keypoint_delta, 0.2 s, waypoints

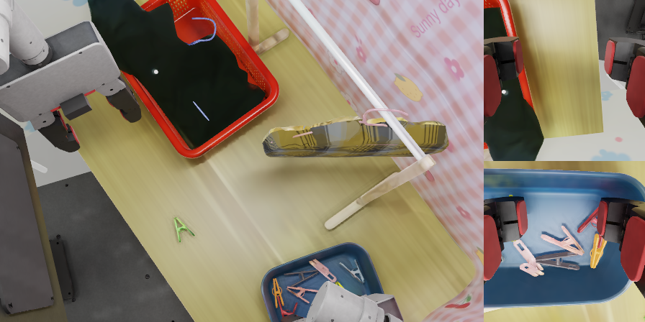R 158 1139 -101, -6 100 -2, -94 -7 -32, 96. L -273 962 269, 4 100 -8, -91 0 -41, 106. Camera 1187, 0 98 20, 100 0 0

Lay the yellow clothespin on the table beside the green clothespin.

R507497504507499504495501500 L500500500
